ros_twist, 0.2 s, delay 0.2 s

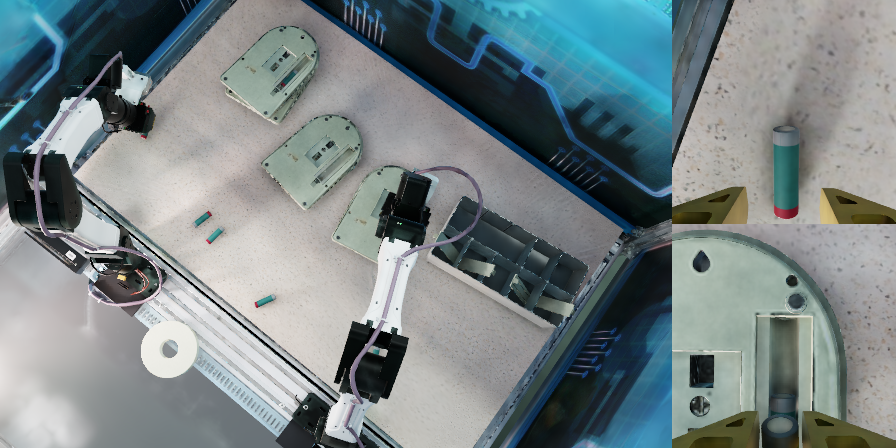R 474 -132 79, 44 11 -89, 20 -98 -2, 13. L 269 488 57, 24 11 -97, 40 -92 -1, 26. Camera 138 -195 1281, 17 13 -98, 62 -79 0

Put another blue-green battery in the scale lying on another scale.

right_twist: {linear: {x: 0.029, y: 0.009, z: -0.017}, angular: {x: -0.01, y: -0.03, z: -0.01}}
right_gripper: {position: 0.000}
left_twist: {linear: {x: 0.014, y: 0.009, z: -0.027}, angular: {x: 0.00, y: 0.00, z: 0.00}}
left_gripper: {position: 0.027}
